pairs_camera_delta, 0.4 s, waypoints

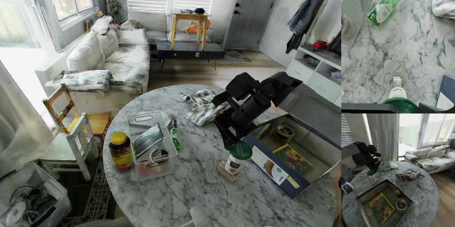R 223 103 583, -27 56 78, 76 -37 53, 71. Camera 604, 6 -78 -63

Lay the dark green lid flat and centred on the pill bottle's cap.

position x=-2 y=+11 z=+9 rotation rx=-1.3 ry=+0.6 rz=-1.0 grip=-3
